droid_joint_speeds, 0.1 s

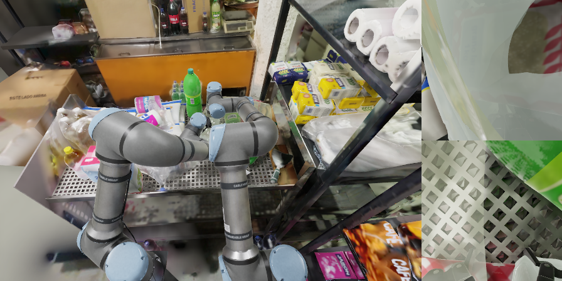R joints 97 -39 62 -116 -87 52, 781 -4 16, 5 6 -100, -71 -70 -7, 70. L joints 59 -56 104 -155 -67 15, 694 109 15, 43 19 -88, -58 -69 -43, 0. Camera -120 -25 940, 65 2 -76, 1 -100 -2

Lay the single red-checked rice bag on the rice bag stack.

[0.03, -0.07, 0.04, 0.01, 0.00, 0.03, 0.20, 0.00, -0.09, -0.01, 0.09, 0.00, 0.00, 1.00]
